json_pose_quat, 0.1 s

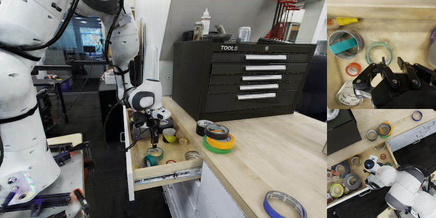R 472 122 -103, 1 0 -100, 20 98 0, 38. Camera 181 -546 380, 43 83 -36, 89 -45 2
{"arm": {"position": [0.472, 0.122, -0.103], "rotation": [0.004, 0.102, 0.995, 0.000], "gripper": 0.038}}

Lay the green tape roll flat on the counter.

{"arm": {"position": [0.475, 0.126, -0.106], "rotation": [0.000, 0.104, 0.995, 0.000]}}
